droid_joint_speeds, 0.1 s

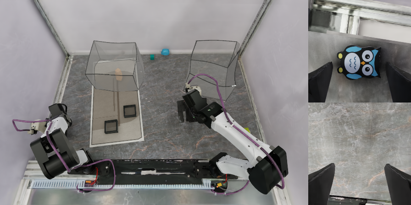R joints 36 66 53 -46 15 23, 229 -176 134, 55 8 -83, 15 -99 1, 81. L joints 32 72 29 -28 -41 -61, 136 492 25, -15 68 -72, 98 19 -2, 84. Camera -167 -24 966, 49 2 -87, 3 -100 -1

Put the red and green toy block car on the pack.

[-0.65, -0.42, -0.14, -0.21, -0.39, -0.63, 0.04, 0.00, 0.00, 0.00, 0.00, 0.00, 0.00, 0.01]
